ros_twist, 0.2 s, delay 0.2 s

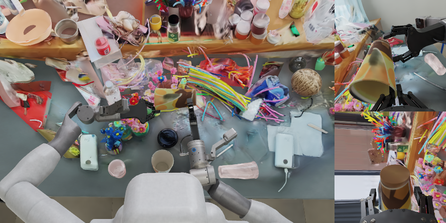R 441 -73 283, 99 13 -9, -7 -13 -99, 72. L 437 42 255, 12 -99 -10, -98 -10 -15, 5. Camera 21 5 1315, 36 0 -93, 1 -100 0

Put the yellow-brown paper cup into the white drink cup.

right_twist: {linear: {x: -0.014, y: 0.001, z: 0.004}, angular: {x: 0.00, y: 0.00, z: 0.00}}
right_gripper: {position: 0.072}
left_twist: {linear: {x: 0.000, y: 0.000, z: 0.000}, angular: {x: 0.00, y: 0.00, z: 0.00}}
left_gripper: {position: 0.002}
